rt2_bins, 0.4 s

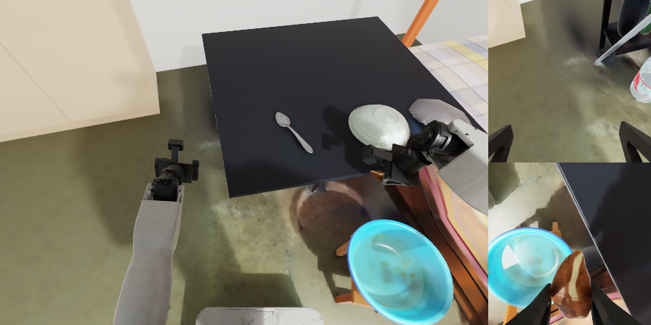R 493 -340 776, 13 4 -99, 95 -29 11, 33. L 605 280 674, 80 5 -60, -3 -99 -12, 89. Base. Camera 159 62 1377, 54 0 -84, 0 -100 0

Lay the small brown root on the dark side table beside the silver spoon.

0 173 159 133 130 134 137 255 128 129 132 128 129 128 2 128 128 128
